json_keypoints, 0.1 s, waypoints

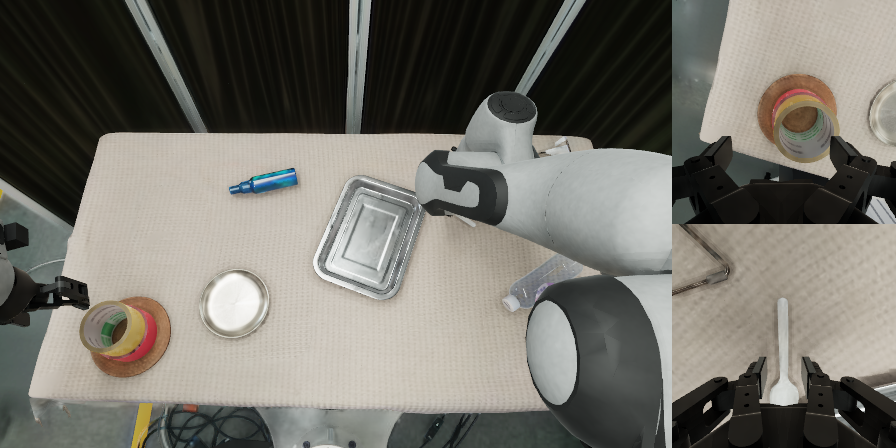R 606 -231 42, 1 0 -100, -84 54 0, 32. L 300 449 196, 0 0 -100, 35 -94 0, 85. Camera 191 -6 873, 39 3 -92, 6 -100 0
{"right": {"points": [605.4, -231.2, 161.6, 628.1, -244.8, 41.7, 584.1, -216.7, 41.5]}, "left": {"points": [299.5, 448.8, 316.1, 317.9, 399.6, 196.2, 281.4, 497.7, 196.0]}}

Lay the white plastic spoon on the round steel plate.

{"right": {"points": [606.7, -231.5, 144.4, 628.7, -244.9, 24.4, 584.7, -216.9, 24.5]}, "left": {"points": [299.7, 449.0, 315.7, 318.0, 399.9, 195.8, 281.6, 497.9, 195.7]}}
